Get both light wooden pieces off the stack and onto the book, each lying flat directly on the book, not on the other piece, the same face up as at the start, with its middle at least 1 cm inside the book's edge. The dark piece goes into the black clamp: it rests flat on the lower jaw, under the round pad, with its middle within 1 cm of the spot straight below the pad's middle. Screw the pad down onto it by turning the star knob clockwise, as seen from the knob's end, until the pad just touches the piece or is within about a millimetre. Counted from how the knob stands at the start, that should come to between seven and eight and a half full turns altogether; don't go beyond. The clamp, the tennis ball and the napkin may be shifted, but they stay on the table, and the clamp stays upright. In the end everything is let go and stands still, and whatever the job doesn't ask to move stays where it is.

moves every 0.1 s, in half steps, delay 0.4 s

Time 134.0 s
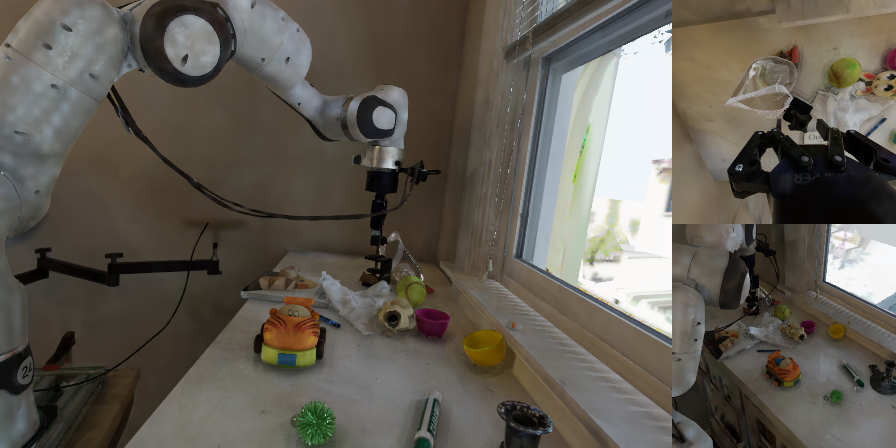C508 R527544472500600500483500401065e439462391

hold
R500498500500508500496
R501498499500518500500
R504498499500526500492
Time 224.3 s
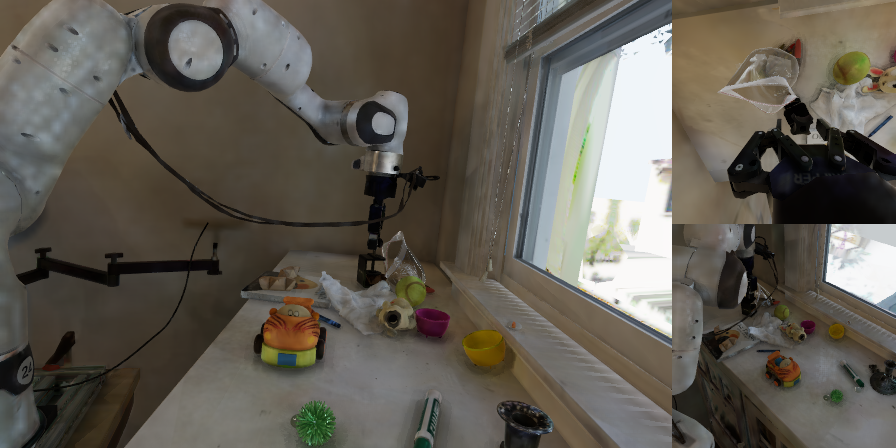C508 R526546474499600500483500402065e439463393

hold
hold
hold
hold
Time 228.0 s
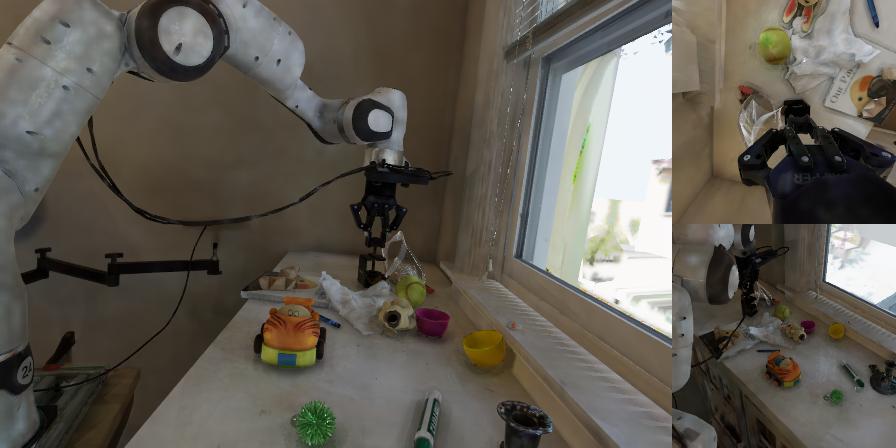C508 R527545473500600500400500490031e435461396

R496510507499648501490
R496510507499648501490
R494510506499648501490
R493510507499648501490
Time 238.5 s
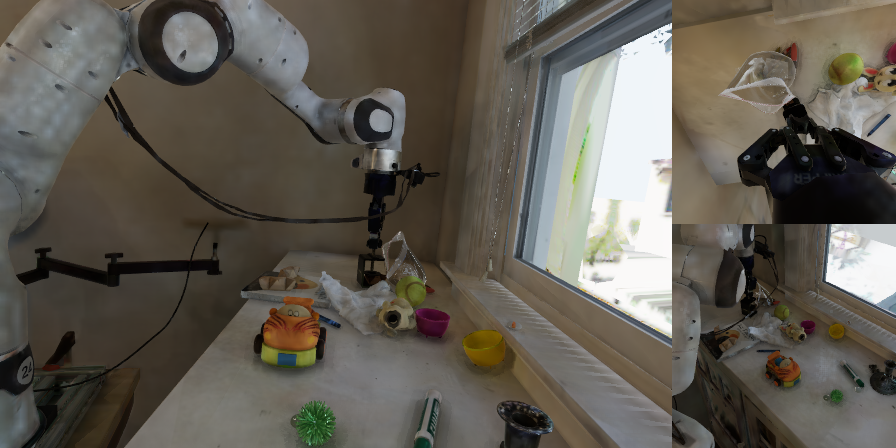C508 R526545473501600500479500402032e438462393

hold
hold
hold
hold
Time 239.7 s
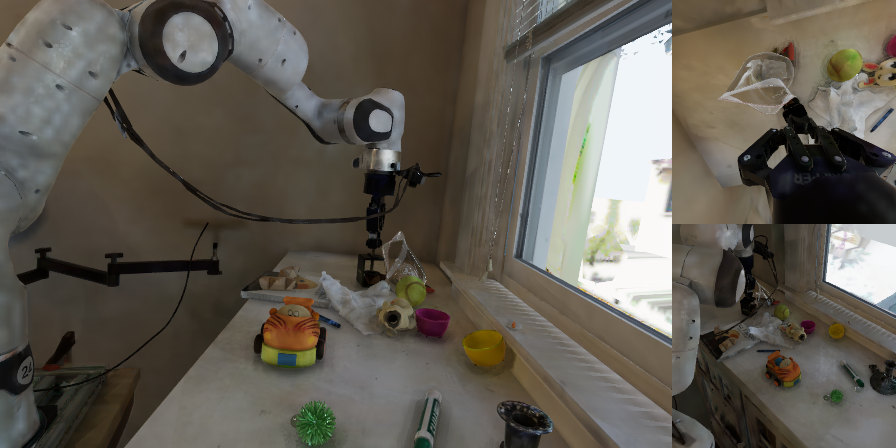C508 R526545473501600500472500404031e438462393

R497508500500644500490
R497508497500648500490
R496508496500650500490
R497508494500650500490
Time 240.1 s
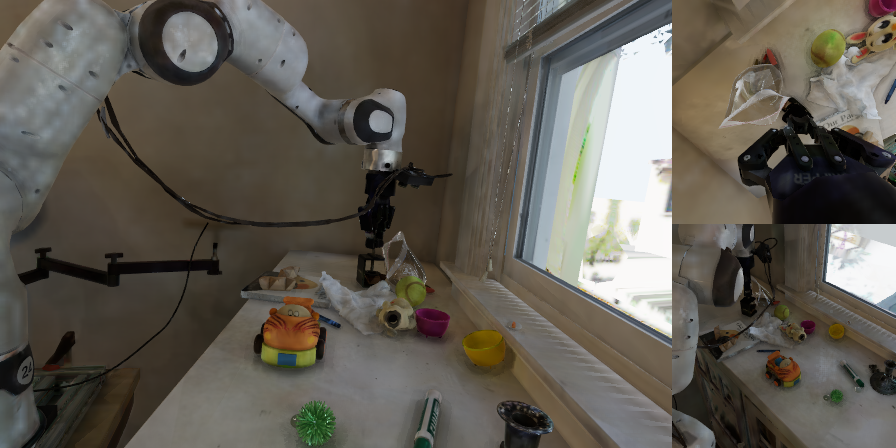C508 R526546473500600500435500424031e437462394

R497508494500650500490
R496508493500650500490
R496508493500652500490
R496508493500652500490
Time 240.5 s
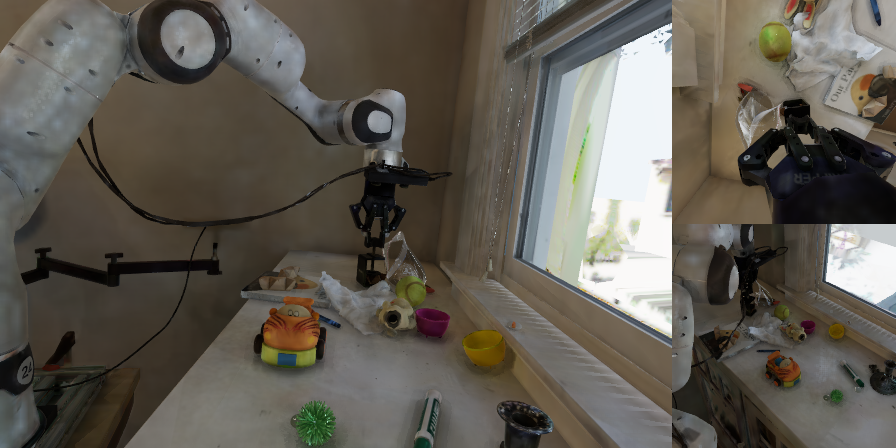C508 R526546474500600500401500489031e436462396

R496508493500652500490
R496508493500650500490
R495508491499650501490
R496508490499650501490
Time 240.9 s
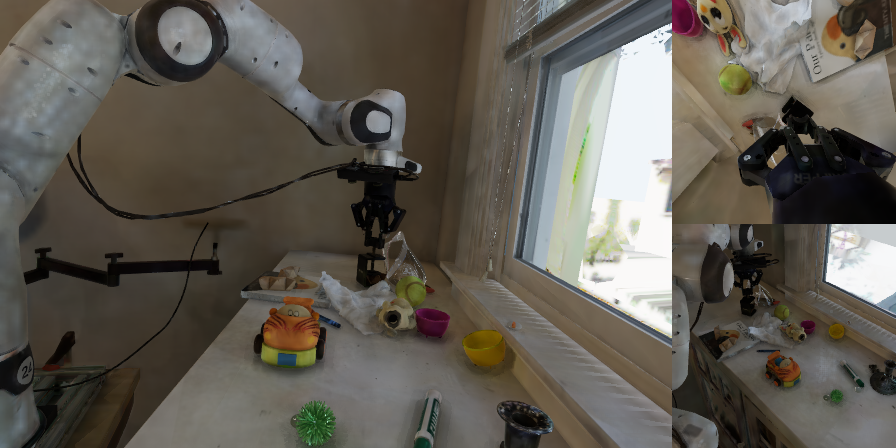C508 R526546474500600500421500562031e434462398

R495508489499652501490
R495508489499652501490
R493508487499652501490
R493510487499650501490
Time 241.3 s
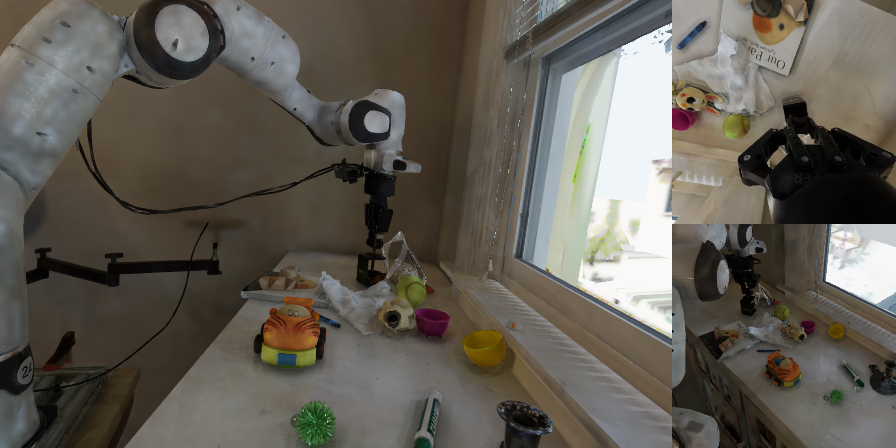C508 R526546475500600500487500599031e433462400

R492510486500650503490
R492510486498652504490
R492510486498652504490
R492510486498626504490
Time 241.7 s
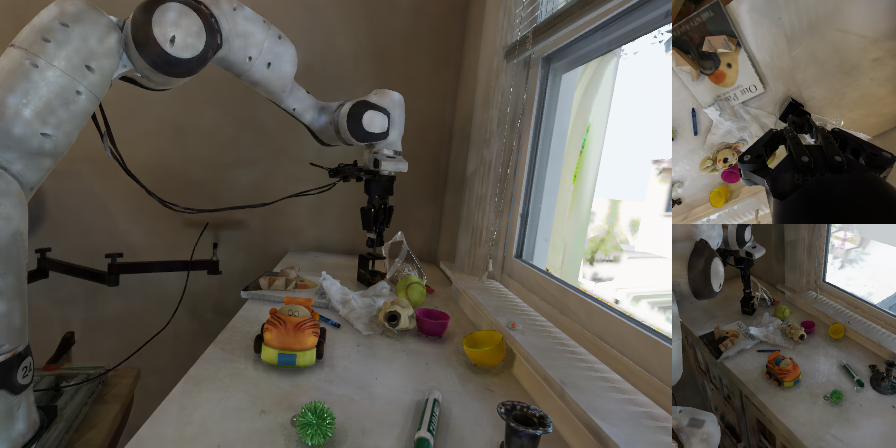C508 R527546475501600501560499580031e431462402

R490510487498602504490
R490510487498564504490
R489510486497536506490
R489510486497516506490
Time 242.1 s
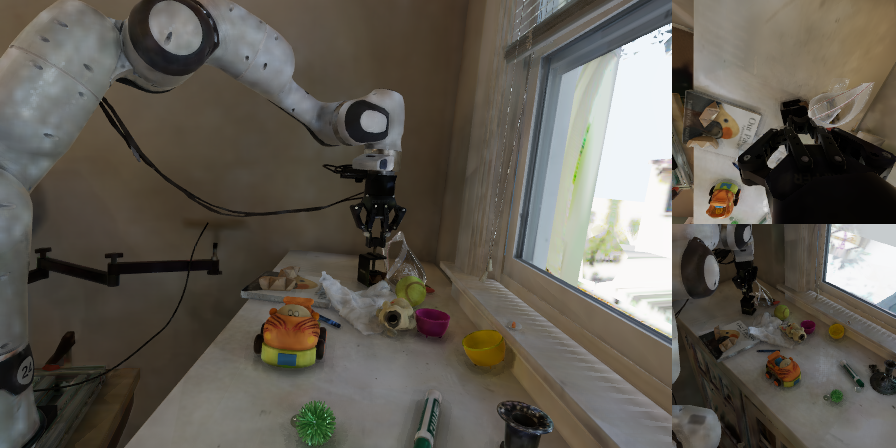C508 R527546475501600502599498516031e430462404

R489510486497508506490
R489510486497504506490
R489510486
R490510487
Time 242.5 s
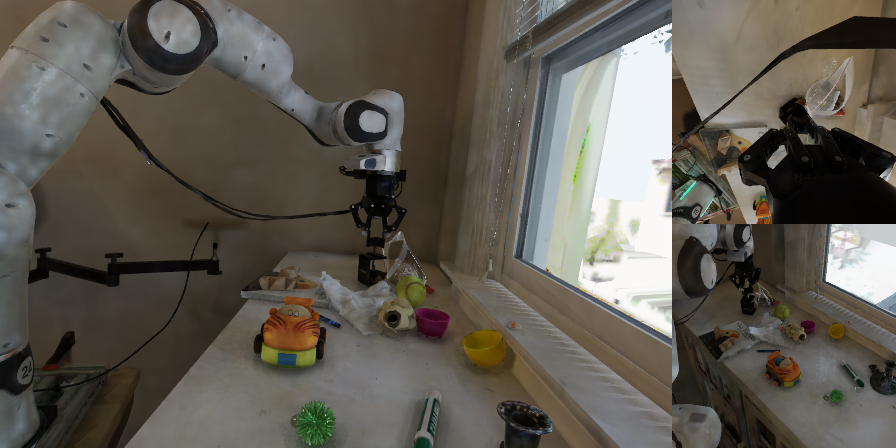C508 R527546475502600502598498483031e429462405

R490508490
R490508493
R490508496
R492508497
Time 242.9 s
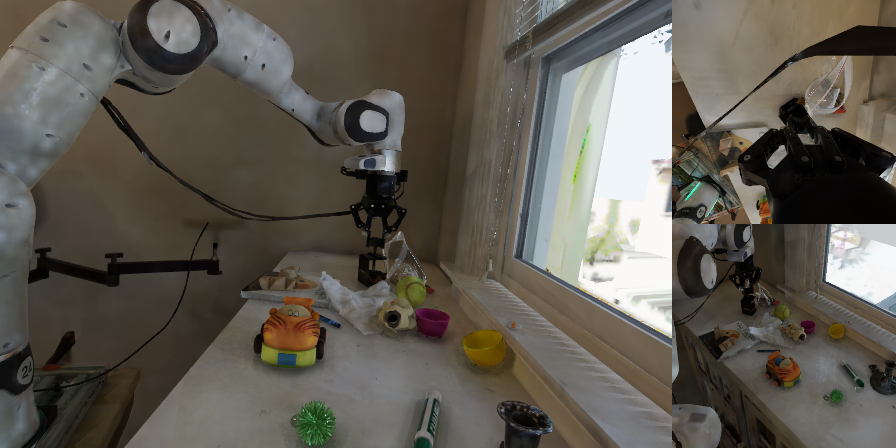C508 R527546474501600501598499480031e429462405

R493508498
R493508498
R493508498
R493508498
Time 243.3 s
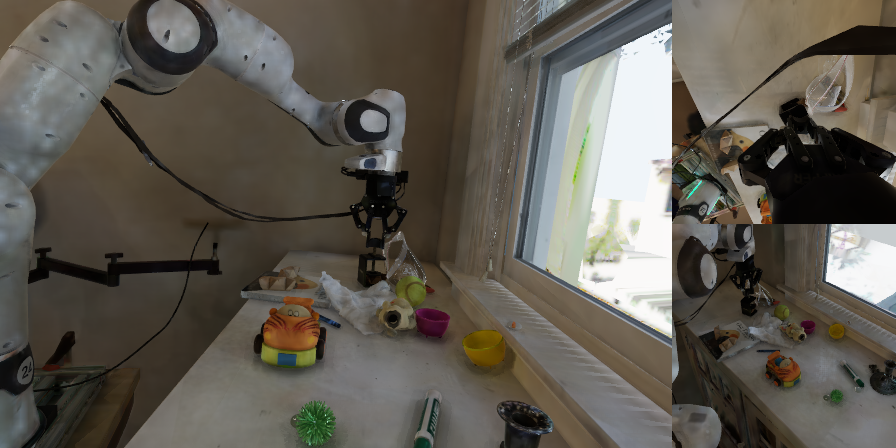C508 R527546473500600501598500480031e429462405

R493508498
R493508498
R493508498
R493508498
R493508498
R493506498499498501534
R493504498499498501534
R494488500499498501534
R504466504501498499525
R510444507503498497515
R511430509504498496506
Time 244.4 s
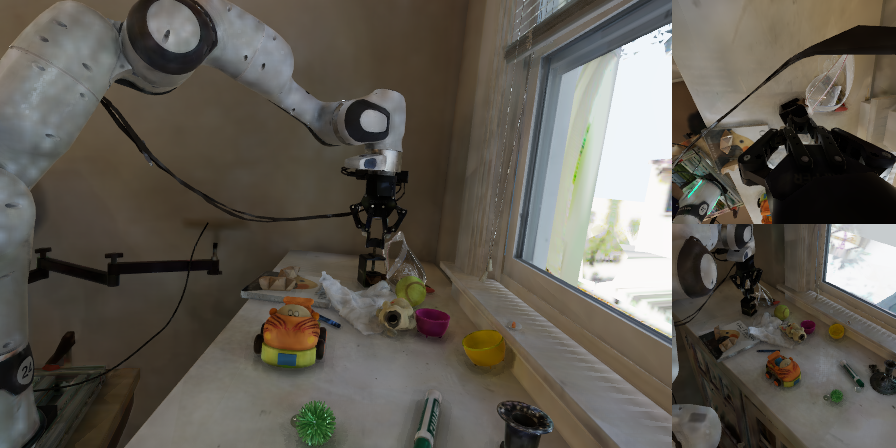C508 R526546473500600500598500480036e429462405

R513432507504482496500
R511440506504468496500
R513456505504428496500
R514466503503396497500
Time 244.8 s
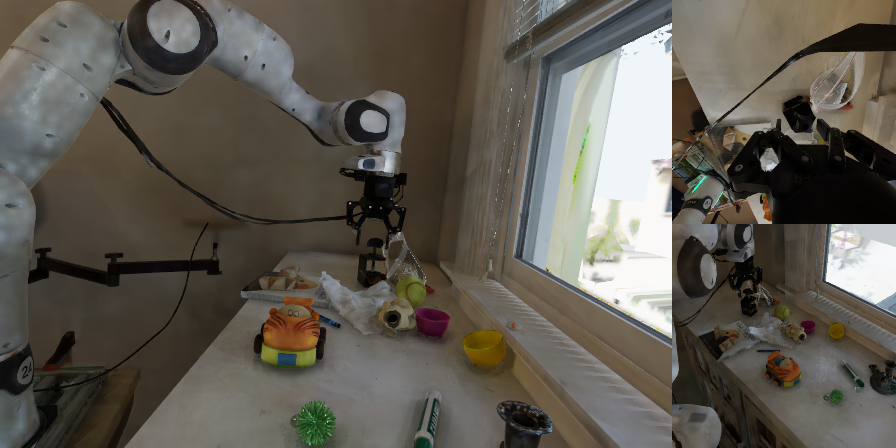C508 R525546473498600499598502480065e429462405

R514474500502374496500
R516474499503362494500
R516474499503358494500
R517472500503356494500
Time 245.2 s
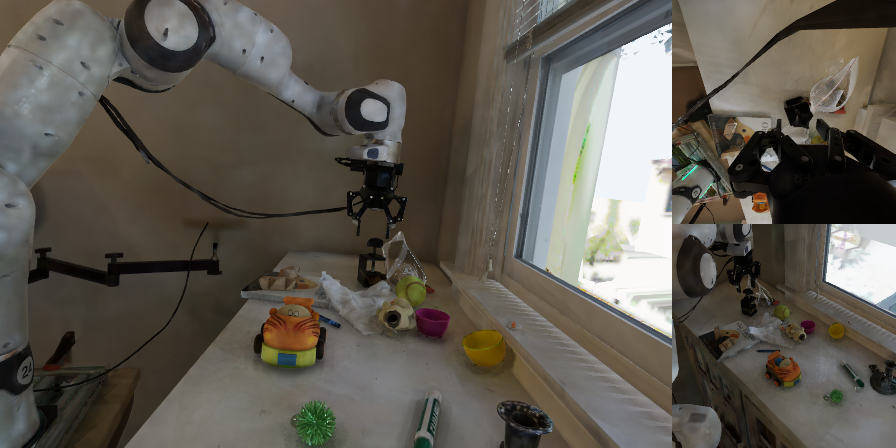C508 R524541473497600500600503499065e429461404

R518472499504356493500
R520472500504356493500
R520472500504356493500
R523472501504356493500
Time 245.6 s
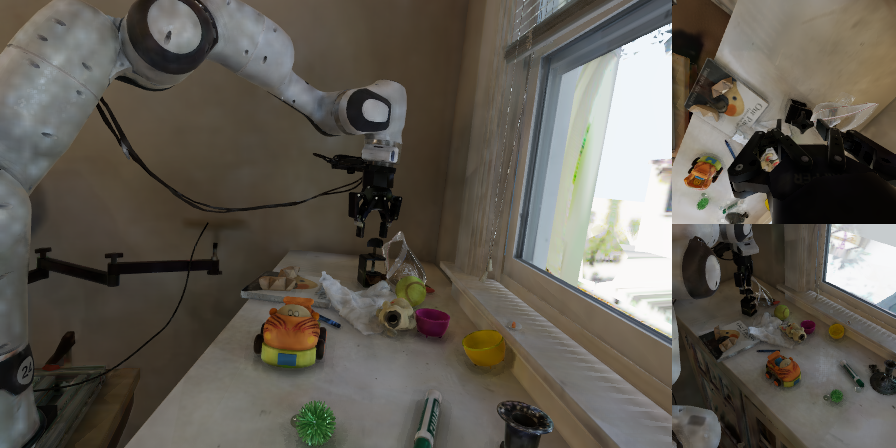C508 R524541473496600499580504560065e430461403

R523472501506356492500
R523474501506356492500
R525474501506356492500
R525474501504356490500
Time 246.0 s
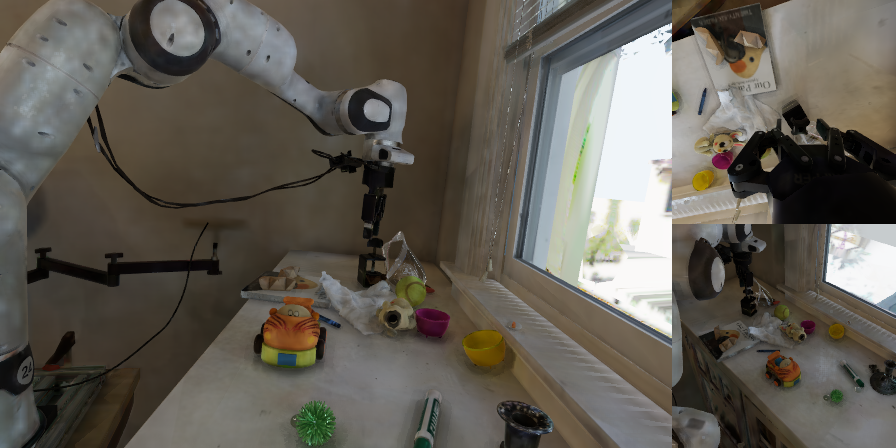C508 R523541473495600499522502598065e431461401

R525474501504356490500
R527474502506356492500
R527484502506380492500
R527492499504404490500
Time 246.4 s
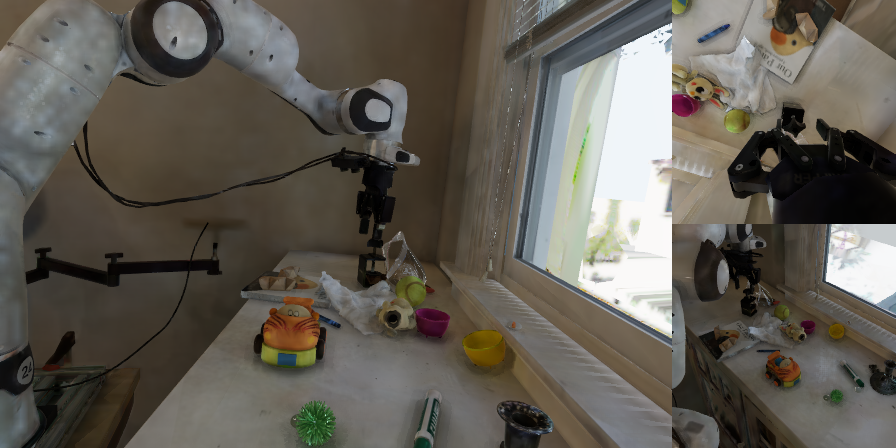C508 R523541473495600498453499588065e433461399

R528504498504436490500
R528512501504458490500
R528512501503472489500
R528510501503480489500
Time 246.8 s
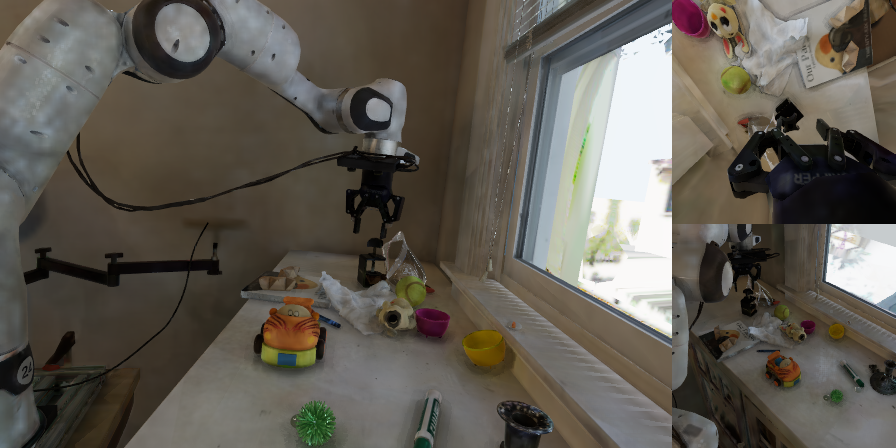C508 R523540473495600498409496541065e434461398

R527506502503484489500
R528504504503488489500
R528502504503492489500
R528500504503492489500
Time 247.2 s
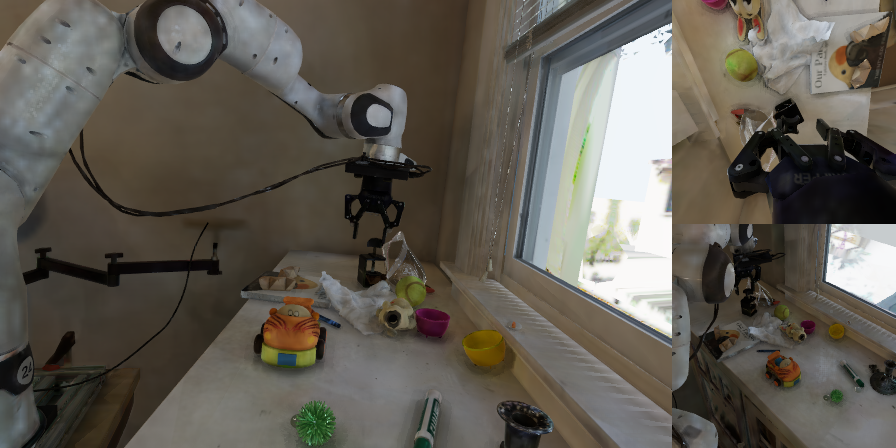C508 R523544473495600498403496522065e434461397

R530494502503494489500
R530490502503494489500
R530486502504494490500
R530484502504494490500
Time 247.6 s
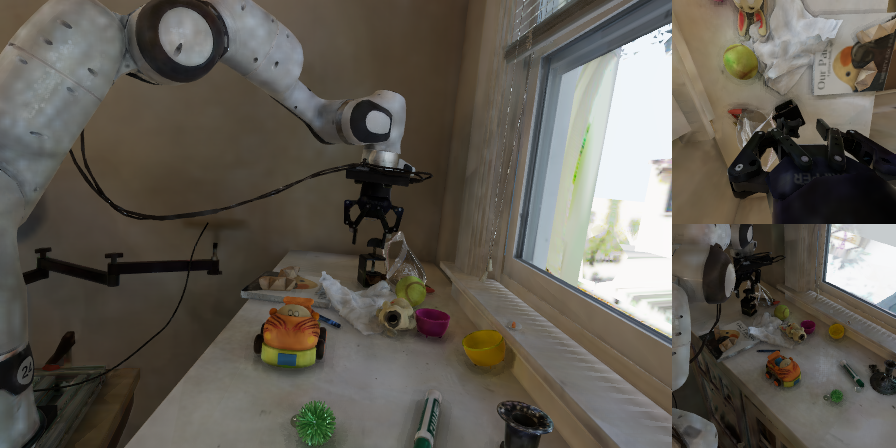C508 R523547473495600498402496519065e435462398

R528484504504494490500
R524486502503494492500
R516488502502496493500
R507490502
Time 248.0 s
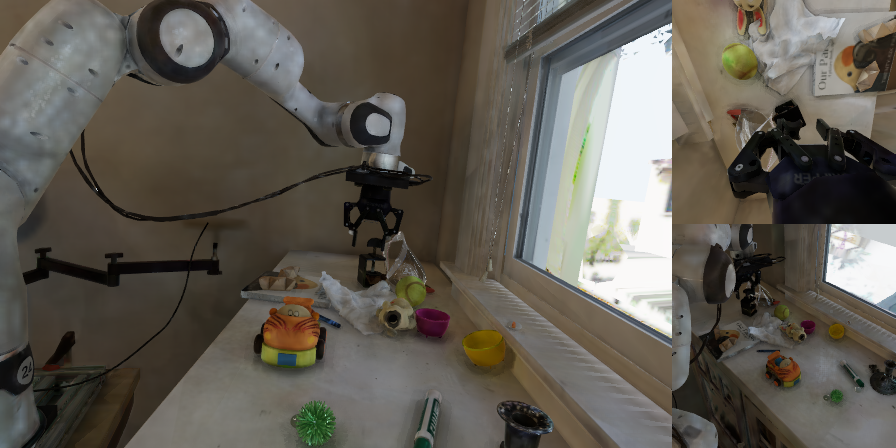C508 R523548473495600498402496519065e435462398

R501492501
R499494499
R499496499
hold
